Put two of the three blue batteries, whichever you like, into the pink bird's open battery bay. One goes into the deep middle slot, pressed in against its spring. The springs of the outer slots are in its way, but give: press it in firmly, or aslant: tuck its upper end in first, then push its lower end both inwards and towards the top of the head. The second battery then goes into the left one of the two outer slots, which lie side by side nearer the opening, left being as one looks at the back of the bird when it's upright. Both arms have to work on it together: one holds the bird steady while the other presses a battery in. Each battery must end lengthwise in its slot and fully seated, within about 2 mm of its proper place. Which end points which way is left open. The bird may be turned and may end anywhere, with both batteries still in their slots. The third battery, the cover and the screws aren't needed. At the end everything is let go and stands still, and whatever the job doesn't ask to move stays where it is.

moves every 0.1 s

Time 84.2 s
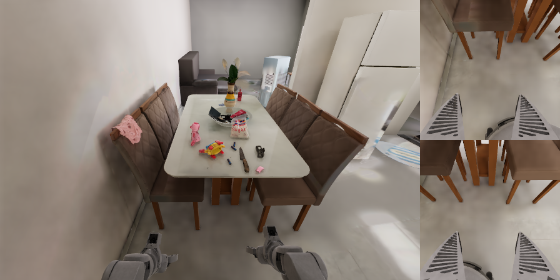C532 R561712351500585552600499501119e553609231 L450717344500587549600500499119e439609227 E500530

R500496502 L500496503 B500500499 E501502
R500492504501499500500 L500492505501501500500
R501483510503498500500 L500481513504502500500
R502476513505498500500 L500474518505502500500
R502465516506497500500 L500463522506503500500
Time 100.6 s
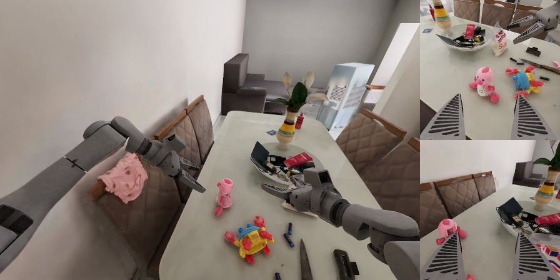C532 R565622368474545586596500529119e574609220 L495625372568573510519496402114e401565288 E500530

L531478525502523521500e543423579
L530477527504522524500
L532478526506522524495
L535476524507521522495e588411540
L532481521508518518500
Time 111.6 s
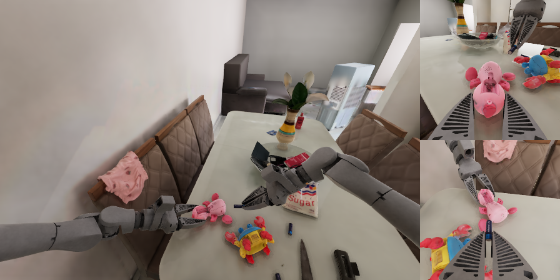C532 R533648360434575506508499600012e606588272 L492666363581544539543500410066e395563286 E500530

R453482520504479489490
R451484516504479488490e478467561
R454486514505480487490e478462557
R457482519507481489490
R461487516507483491490
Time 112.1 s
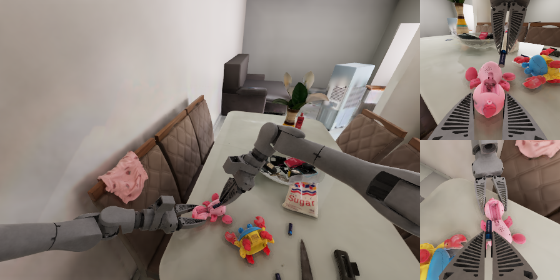C532 R512647363454588488472498596012e593576299 L492666363581544539543500410065e395563286 E500530

R466492510506486493490
R475496506504490495490
R481499504503493497490
R489501503502495498490e495486510
R493503500501497499490e501485508
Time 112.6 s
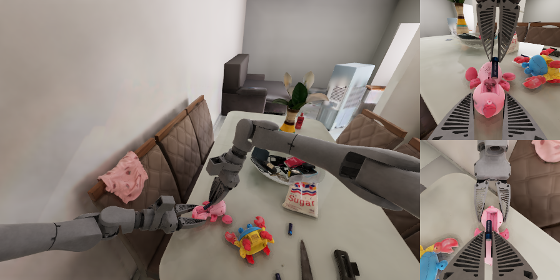C532 R503649365463592487459497591012e584569307 L492666363581544539543500410065e395563286 E500530

R496496506
R497496503
R497498499
R497499498
R497499498
R497499499
R498499499
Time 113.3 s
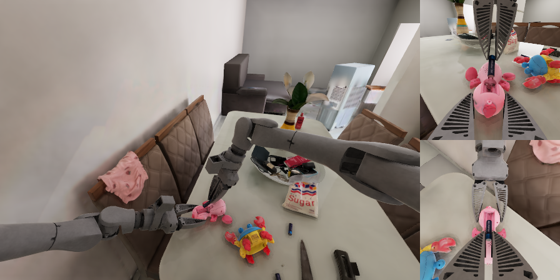C532 R502648366463592488458495591012e584567308 L492666363581544539543500410065e395563286 E500530

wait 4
R499504500
R498508500
R496514498
R494519497500499501490e499497502
R494519497e499494503
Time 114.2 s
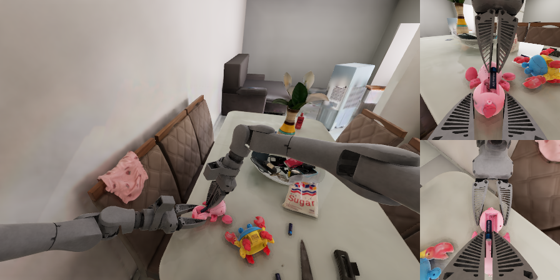C532 R500654364462592487457495590012e583568308 L492666363581544539543500410065e395563286 E500530

R494509503
R493506501
R494507498
R496508497e498495503
R496508497e499493504
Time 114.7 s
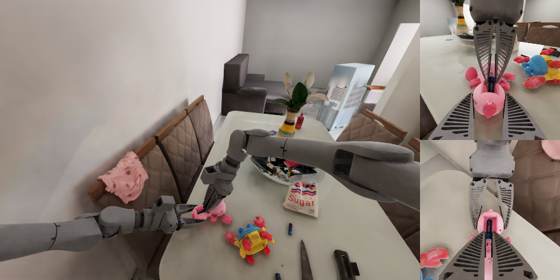C532 R497658363462592487458495590012e582567309 L492666363581544539543500410065e395563286 E500530

R496501502
R496502501
R498502500
hold
R499501500500500500514
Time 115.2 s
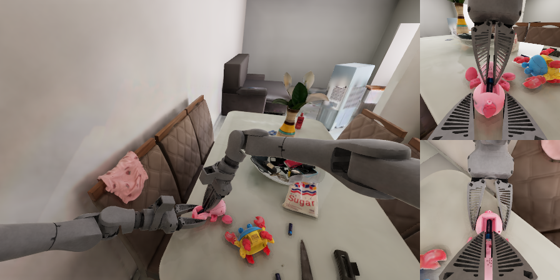C532 R496659364462592488457495590012e581566309 L492666363581544539543500410065e395563286 E500530

R499501500500500500507
R499501499499500500505
hold
hold
hold
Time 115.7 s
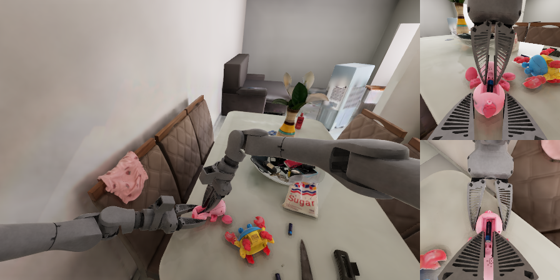C532 R496659364462592487457495590016e581566310 L492666363581544539543500410065e395563286 E500530

R500497500
R501494500
R501493500e506489503
R502494500e506488504
R502495502
R501497502
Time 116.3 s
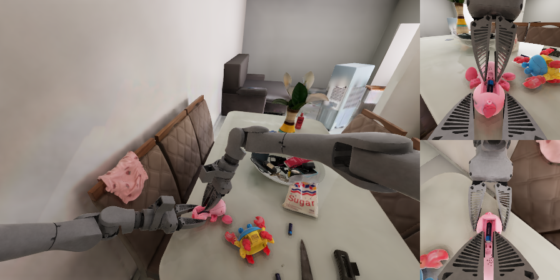C532 R496656363462591487457495590017e582563311 L492666363581544539543500410065e395563286 E500530

hold
hold
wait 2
R501500500500501500482
R501500500500501500482
hold
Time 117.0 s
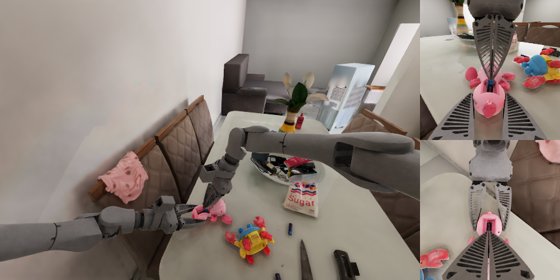C532 R496656363462591487458495590000e583563311 L492666363581544539543500410065e395563286 E500530

hold
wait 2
R501500501500501501500
R502501502499502503500
R502503502499502503500
R500504502499502503500
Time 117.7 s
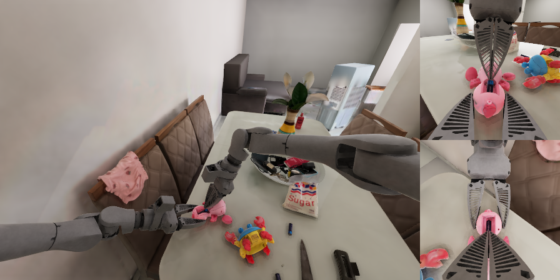C532 R498657364459590487460495592000e584563310 L492666363581544539543500410065e395563286 E500530

R497506500
R497508499
R496505499e499496502
R497506499e498496502
R496505501
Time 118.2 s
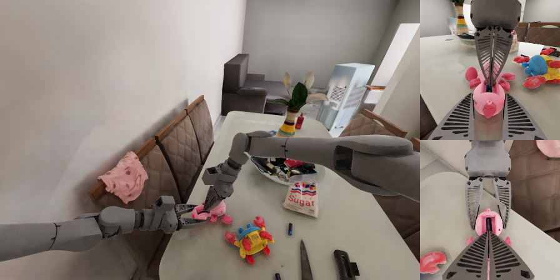C532 R497661364458590487462495592000e583564310 L492666363581544539543500410065e395563286 E500530

R497504499
R498506497
R497509497
R498508497
R498507497
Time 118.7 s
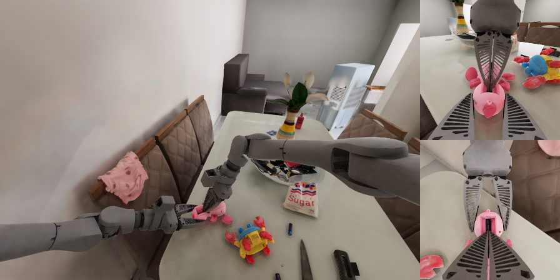C532 R496663364458590487462495592000e582565310 L492666363581544539543500410065e395563286 E500530

R499507499
R499505499
R500504498
R500504498
R500504498
R500504498
R500504498
R500503498
R500503498
R502500499
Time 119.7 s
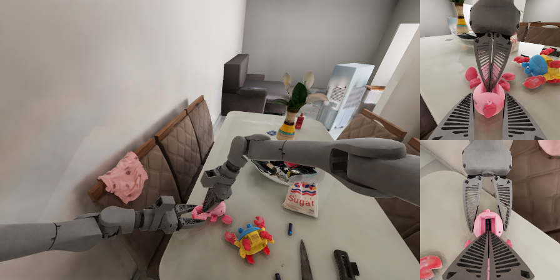C532 R495663364457590487461495592000e582565310 L492666363581544539543500410065e395563286 E500530

R504496500
R508486501
R511479503
R510469505500507500500
R507462505500514500500
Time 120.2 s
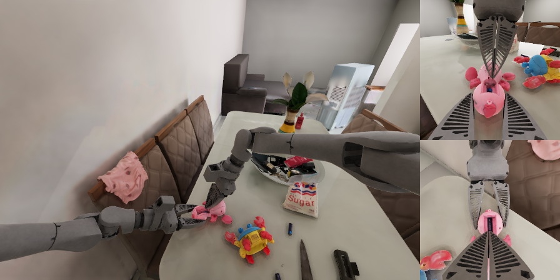C532 R499654364457590489467496594000e589561309 L492666363581544539543500410065e395563286 E500530

R508463502500518501500
R509468497500520503500
R517478487500523506500
R525486477499525508500
R533496468499526510500
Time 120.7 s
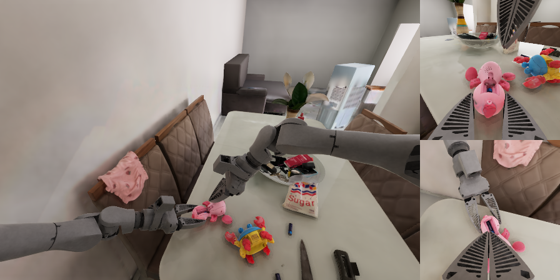C532 R503640358446584508506494600000e609558296 L492666363581544539543500410065e395563286 E500530

R536500465500526511500
R538505461500525511514
R537505461502525511506
R536504461503525510506
R531505464500525503500
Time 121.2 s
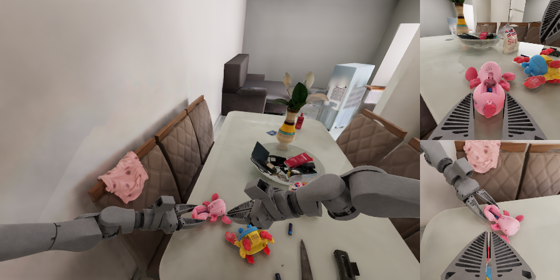C532 R519639341442572538551496586005e631556260 L492666363581544539543500410065e395563286 E500530

R521502474501515505500
R510501486504502506500e500520447
R521511465503510509507e496526405
R533511447503521511507e482542357
R547508434504531511509e469537321
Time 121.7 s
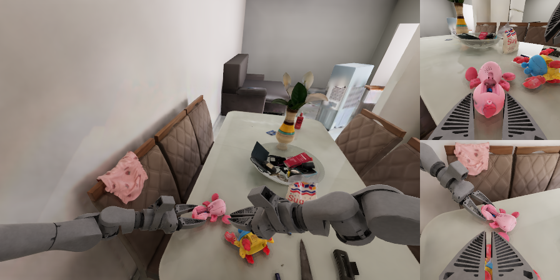C532 R518638338442568545557495582012e630562249 L492666363581544539543500410065e395563286 E500530

R569506425504542511506e456520290
R597507421504554508509e445495270
R625509418502563504507e435466260
R651515414499571499508e427436262
R671521410496577495506e422409275
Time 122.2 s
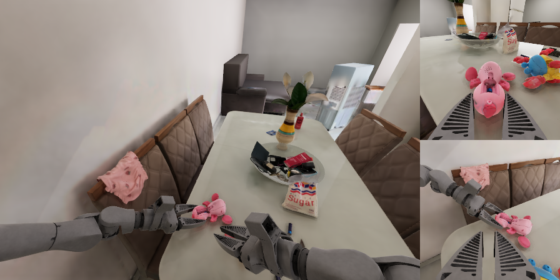C532 R509635324440554559572504570025e621574217 L492666363581544539543500410065e395563286 E500530

R680533408494578492508e421394301
R678541405492577490506e422390336
R657548412491566490500e432405381
R618551420491550492500e445435427
R549538451494522497500e470478473
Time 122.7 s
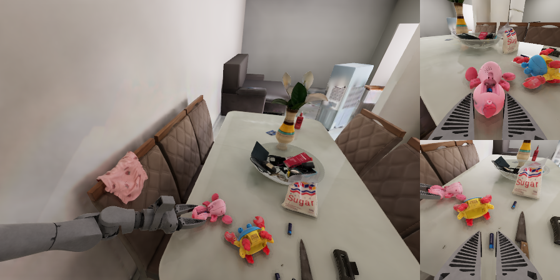C532 R557652297500562579600500501031e597553169 L492666363581544539543500410065e395563286 E500530

R511520490500506500500
R503510501
R501506503
R500501503
R500499502
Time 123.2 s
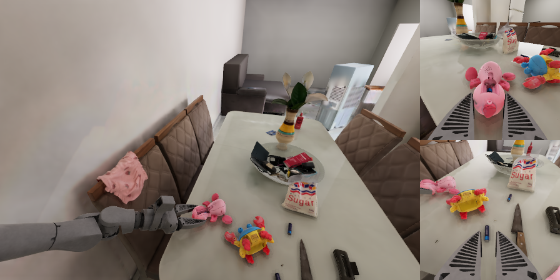C532 R559657295502562579600500497031e594555168 L492666363581544539543500410065e395563286 E500530

R499498502
R499498502
R499498502
R500498502
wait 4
R499503504
R499507507
R498517512
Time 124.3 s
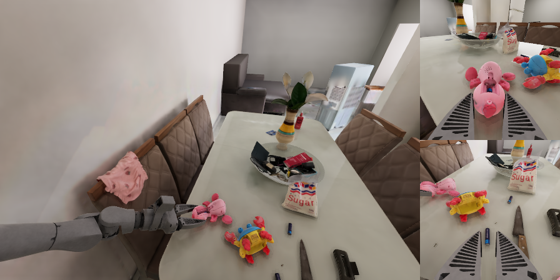C532 R558658298502561580600500497031e594558169 L492666363581544539543500410065e395563286 E500530

R497524517499499500500
R498525515
R499523509
R500519503500500500496
R500515502
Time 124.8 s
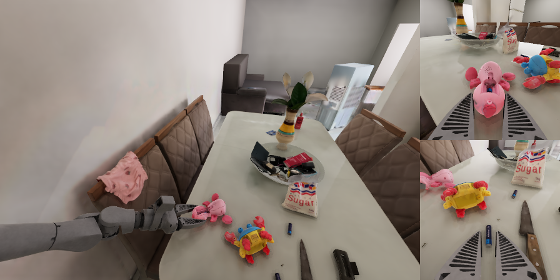C532 R557668302502561579600500498028e591568172 L492666363581544539543500410065e395563286 E500530

R500511501
R500508501
R500504500500500500472
R500502500500500500472
R499501499499500500488
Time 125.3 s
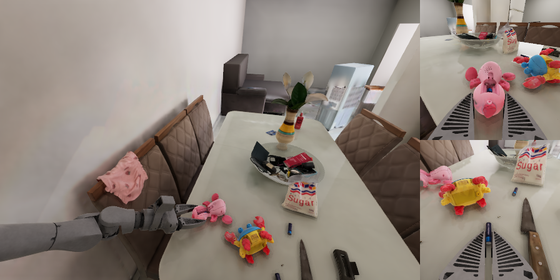C532 R558671303502561580600500498012e590570173 L492666363581544539543500410065e395563286 E500530

R499501499499500500488
R500502499499500500488
R501502499
R500502499
hold
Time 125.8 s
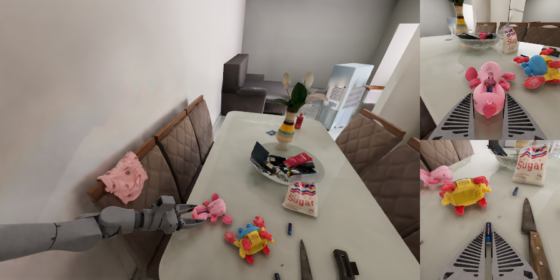C532 R557671303502561579600500498012e591569173 L492666363581544539543500410065e395563286 E500530

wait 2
R500496500500499500490
R500491500
R501480499500496500490
R500471499500494500490
R497460497500490500490
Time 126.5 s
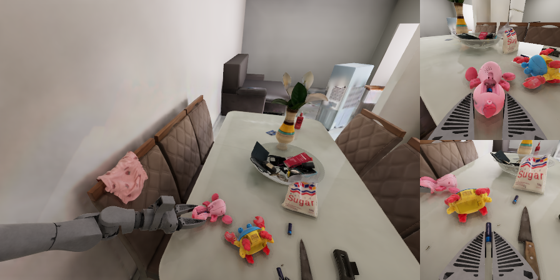C532 R558660304497560580600499504012e597562173 L492666363581544539543500410065e395563286 E500530

R497453496499488500490
R494457494498487500490
R491464492498486500490e518455500
R486475500498483500490e517472507
R482485508498480500490
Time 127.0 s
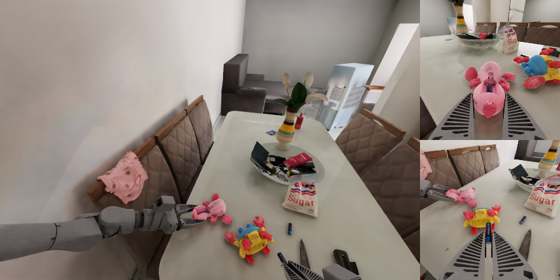C532 R555641306477561576595499530012e610546177 L492666363581544539543500410065e395563286 E500530

R474490519499476500490
R469494526500473500490
R468496533501472499490
R468498537501472498490
R467498539501472498490
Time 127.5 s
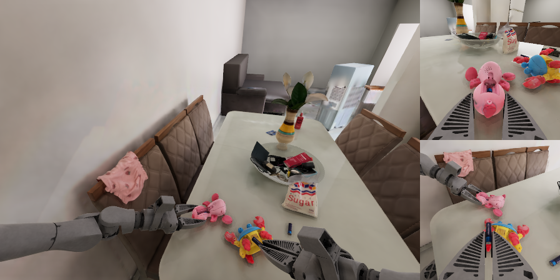C532 R540639319445562556571500570012e625554202 L492666363581544539543500410065e395563286 E500530

R468497541501471497490
R469496542501471495490e518498601
R467495542501472494490e508505600
R470489549503472492490
R468486558503468491490e465578596
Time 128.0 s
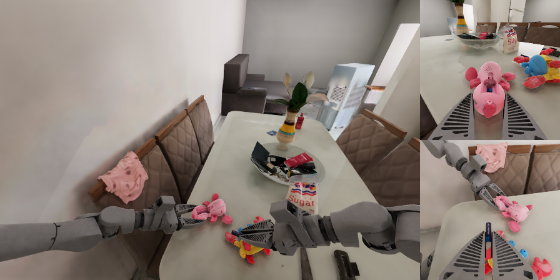C532 R528643328432567530541501591012e631561237 L492666363581544539543500410065e395563286 E500530

R460483569503462488490e448583619
R455479564503465490490e449570616
R440475569502459487490e434556644
R431473573503453483490e422535664
R427471577504449479490e409509676
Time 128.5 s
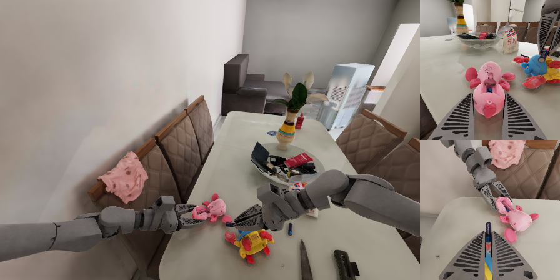C532 R522646341430571512517500599012e619579257 L492666363581544539543500410065e395563286 E500530

R429472576506448476490e404485673
R435473573509448474490e399464662
R449477565510454475490e409453635
R464482556511462478490e421449604
R481489542510476485490e449459563
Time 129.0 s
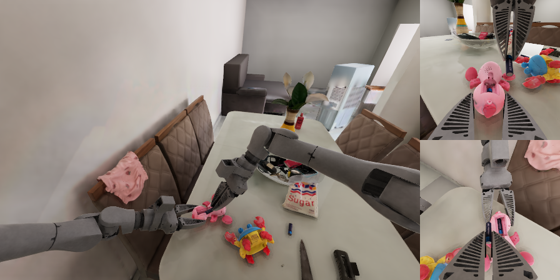C532 R504646360451585484464498593012e592575300 L492666363581544539543500410065e395563286 E500530

R489492527507492496490
R498506507
R499508500
R499506498e504493503
R500504498e505492503
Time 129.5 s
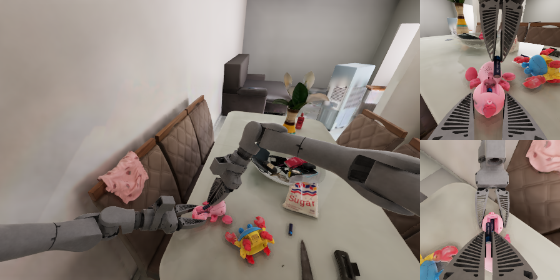C532 R502647363453587484461496592012e588570305 L492666363581544539543500410065e395563286 E500530

R502496505
R500498502
hold
hold
R499504500
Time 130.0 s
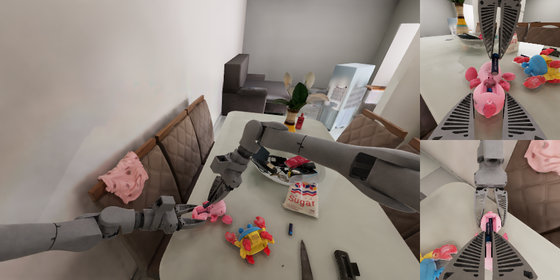C532 R502647364453587485461495592012e588569305 L492666363581544539543500410065e395563286 E500530

R498508499
R495514498
R493519497e499497502
R493518496e500495503
R494508501
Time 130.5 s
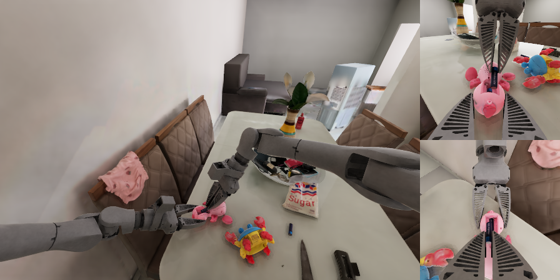C532 R500654363453587485461495592012e587569306 L492666363581544538543500410065e395563286 E500530

R493506500
R494507497
R495508496e501496502
R495508496e501495502
R495501501
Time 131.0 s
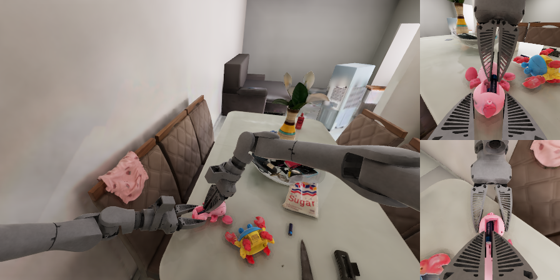C532 R497657362453587485461495592012e586568307 L492666363581544538543500410065e395563286 E500530

R495502500
R497502499
R499502499
R500502499501500500514
R500501499501500500507
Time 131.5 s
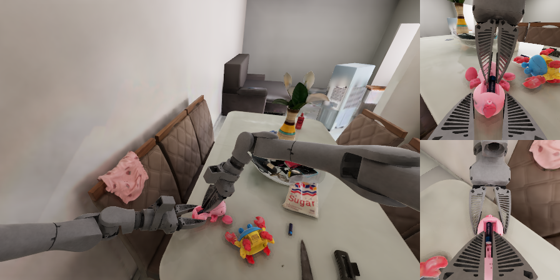C532 R495657362452587486461494592016e586568307 L492666363581544539543500410065e395563286 E500530

R501502499500500500506
R502503499
R501502498
hold
R500499499
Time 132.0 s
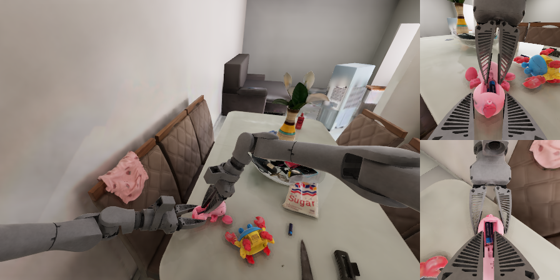C532 R496657362452587486461494592019e586568307 L492666363581544539543500410065e395563286 E500530

R501497500
R501497501e503491504
R501497502e503490504
R500493505
R499495503
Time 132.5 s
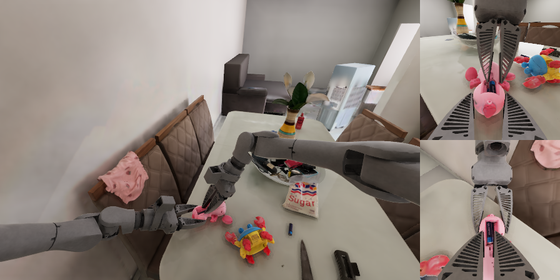C532 R496657361453587485461494592019e587566307 L492666363581544539543500410065e395563286 E500530

R499498501
R499498501
R499498501
R499498502
hold
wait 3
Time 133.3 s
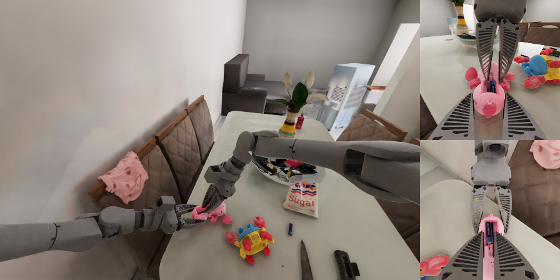C532 R496656362453587486461494592019e587566308 L492666363581544539543500410065e395563286 E500530

R499500500500500500480
R500500500500500500480
hold
hold
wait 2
R502501501500500498500
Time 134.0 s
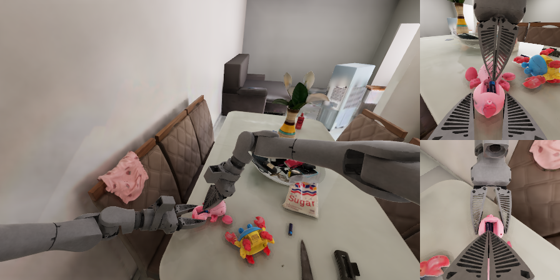C532 R496656362453587486461494592000e587566308 L492666363581544539543500410065e395563286 E500530

R503502501501500496500
R503504502501500496500
R502506502501499496500
R501508501
R498509499e497497502
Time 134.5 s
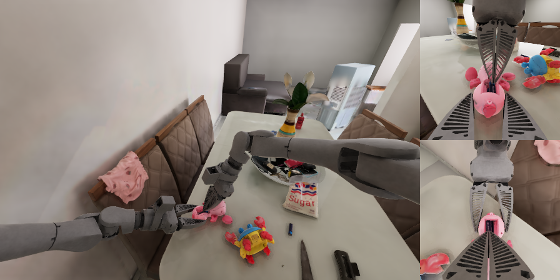C532 R497659362457589486460495591000e585565309 L492666363581544539543500410065e395563286 E500530

R500507500e499496502
R498502501
R497504500
R498503499
R499502498
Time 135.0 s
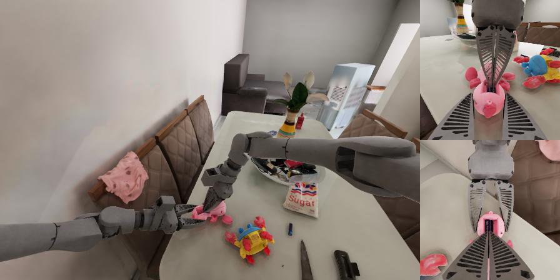C532 R496660362458590487460495591000e584564309 L492666363581544539543500410065e395563286 E500530

R499502498
R500502498
R500502498
R500502499
R500502499
R500502498
R502498499 L500500500500500500514
R504494500 L500500500500500500511
R508483502 L500500500500500500530
R511474505 L501500500500500500522
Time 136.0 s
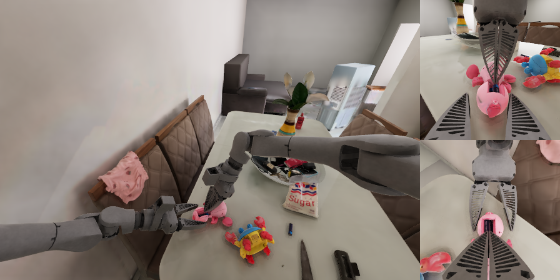C532 R498657361458590486459495591000e586562309 L492666363581544539543500410089e394563286 E500530

R513467507500501500520 L497498499500500500511
R513462508501501501520 L494496497
R511468508501501500534 L486489493
R509475507501501500522e508480503 L480482490
R504483505500501500531e505483503 L476477490
